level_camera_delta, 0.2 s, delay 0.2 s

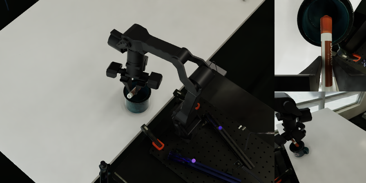R -16 1174 697, -6 95 -29, 95 -4 -32, 14. Camera 1325, 0 86 51, 100 0 0

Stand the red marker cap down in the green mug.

R505521514485501505495
